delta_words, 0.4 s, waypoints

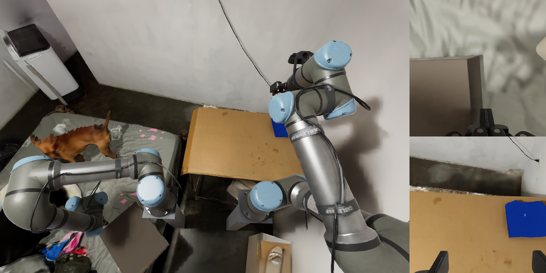R 342 552 561, 4 88 47, 100 -1 -5, 88. L -641 1320 145, 19 96 -22, -63 29 72, 1. Camera 1874, 1 85 53, 100 -1 0

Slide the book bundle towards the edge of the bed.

L left 6 down 26 near 6 ccw 1 close 1
